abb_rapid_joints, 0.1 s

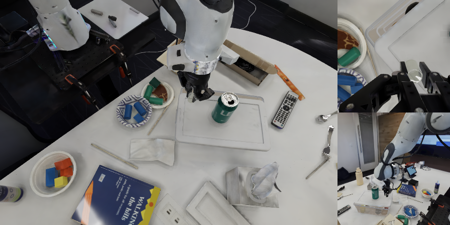R joints 49 35 -33 -125 37 150 80, 529 126 189, 0 0 -100, 100 -6 0, 24. Camera 693 -178 728, -30 34 -89, 74 68 1
MoveAbsJ [49.3,34.6,-33.0,-125.2,37.1,149.7,80.4], vmax, fine, tool0;
g_MoveTo 23.7;

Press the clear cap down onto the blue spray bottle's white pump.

MoveAbsJ [50.0,34.1,-33.9,-125.4,36.4,148.6,81.7], vmax, fine, tool0;
g_MoveTo 0.0;
